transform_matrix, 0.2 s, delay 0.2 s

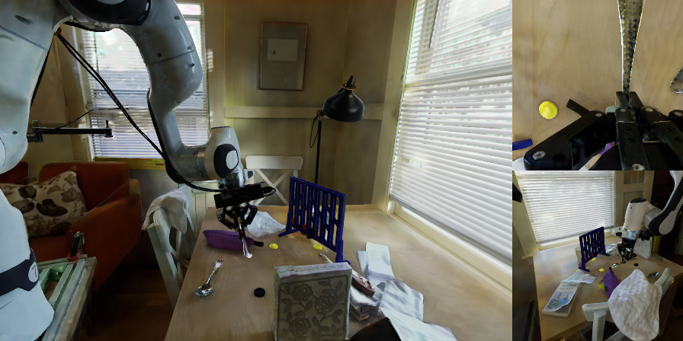R 520 177 103, 19 -1 -98, -97 17 -19, 7. Camera 271 -519 484, 38 90 -22, 92 -39 1
matrix: -0.169 -0.966 0.194 0.520 -0.985 0.170 -0.011 0.177 -0.022 -0.193 -0.981 0.103; gripper: 0.007

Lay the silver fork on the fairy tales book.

matrix: -0.055 -0.978 0.203 0.545 -0.998 0.055 -0.006 0.234 -0.005 -0.203 -0.979 0.105; gripper: 0.000
